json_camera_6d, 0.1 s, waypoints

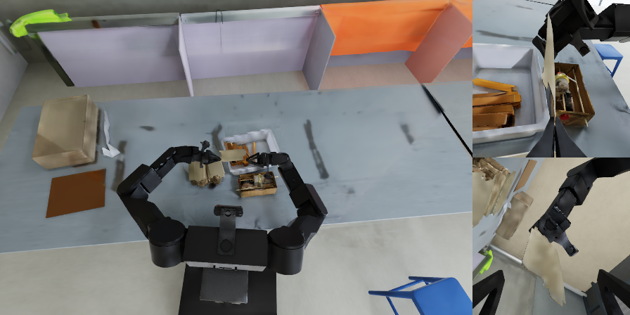R 66 16 1279, -100 7 -6, 7 8 -99, 88. L -89 8 1288, 94 15 29, 8 76 -65, 0. Camera 1333, 1 -51 -86
{"right": {"position": [0.066, 0.016, 1.279], "rotation": [0.069, 0.994, 0.087, 0.066, 0.082, -0.994], "gripper": 0.088}, "left": {"position": [-0.089, 0.008, 1.288], "rotation": [0.319, -0.637, -0.701, 0.080, 0.755, -0.650], "gripper": 0.000}}

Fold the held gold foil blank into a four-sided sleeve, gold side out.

{"right": {"position": [0.075, 0.009, 1.279], "rotation": [0.058, 0.994, 0.093, 0.051, 0.090, -0.995], "gripper": 0.089}, "left": {"position": [-0.087, 0.013, 1.290], "rotation": [0.325, -0.637, -0.699, 0.075, 0.754, -0.652], "gripper": 0.000}}
